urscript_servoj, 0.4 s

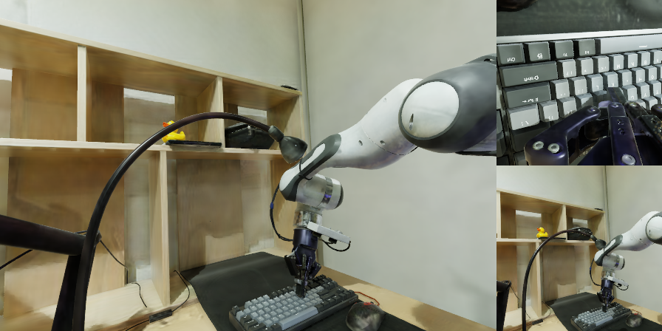R joints -20 61 2 -59 19 103 -22, 691 -145 56, -15 42 -89, 13 91 40, 0. Camera 239 328 370, 82 -57 7, -57 -82 -5
servoj([-0.3486, 1.0666, 0.0291, -1.0234, 0.3310, 1.7933, -0.3778])
rq_move(255)

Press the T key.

servoj([-0.2626, 1.0284, 0.0253, -1.0049, 0.3255, 1.7137, -0.2563])
